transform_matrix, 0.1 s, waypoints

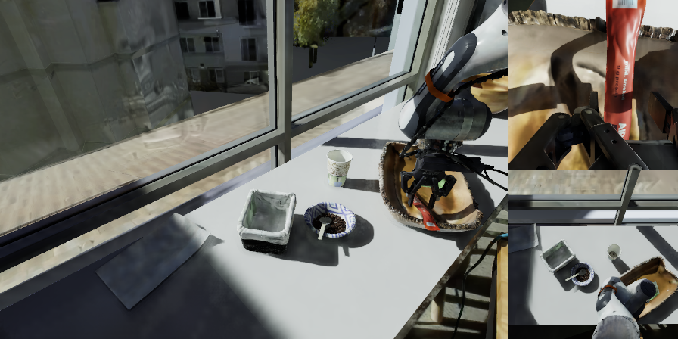R 315 -239 62, -6 18 -98, 92 40 2, 52. Camera 318 566 648, 50 -66 -55, -82 -57 -5
matrix: -0.393 0.918 -0.057 0.315 0.899 0.397 0.185 -0.239 0.192 0.021 -0.981 0.062; gripper: 0.052

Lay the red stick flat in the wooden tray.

matrix: -0.394 0.915 -0.085 0.315 0.898 0.403 0.177 -0.246 0.196 -0.007 -0.980 0.046; gripper: 0.048
